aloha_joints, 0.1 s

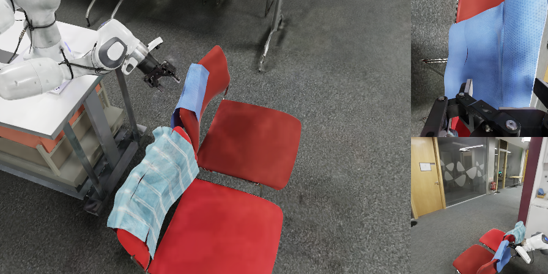R joints 87 -92 -121 -152 -160 122 160, 478 78 754, 68 8 -73, 72 14 68, 88. Camera 938 -782 1705, -21 56 -80, 94 35 0
[1.522, -1.600, -2.109, -2.645, -2.792, 2.129, 2.791, 1.00]

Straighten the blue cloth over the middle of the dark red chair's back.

[1.525, -1.599, -2.110, -2.645, -2.792, 2.123, 2.788, 1.00]
